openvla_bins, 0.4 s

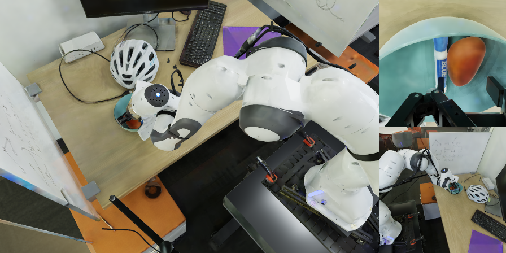R -241 -43 1074, -43 14 89, -71 56 -43, 61. Camera 987, 1 -46 -89

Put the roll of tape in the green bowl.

133 117 86 125 131 127 176
